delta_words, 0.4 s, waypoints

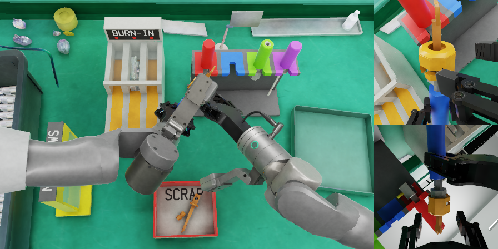R 59 596 302, -47 38 80, -78 -60 -17, 51. L 0 666 304, 19 71 68, 82 27 -51, 26. Camera 838, 2 93 38, 100 -2 0

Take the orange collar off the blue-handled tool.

R left 18 down 13 away 29 open 1 L right 0 tipaway 0 close 26
